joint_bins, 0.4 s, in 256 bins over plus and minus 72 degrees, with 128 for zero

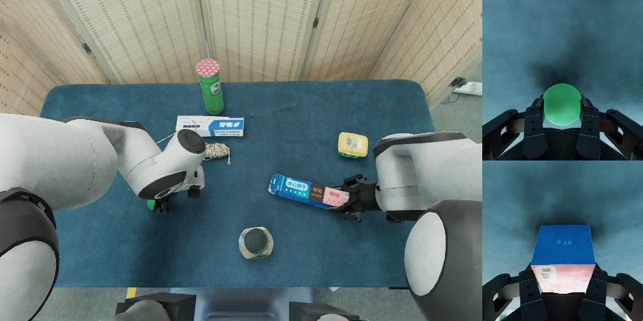R joints 13 13 -28 -151 70 136 -20, 378 -269 31, 12 56 -82, -98 22 1, 50. L joints 9 12 -16 -150 42 134 -12, 341 270 34, -22 46 -86, -96 -24 12, 39. Camera 147 -17 856, 38 4 -92, 6 -100 -2

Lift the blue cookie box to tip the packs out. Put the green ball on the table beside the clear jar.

144 97 137 111 87 157 186 44 128 128 128 128 128 128 128 45
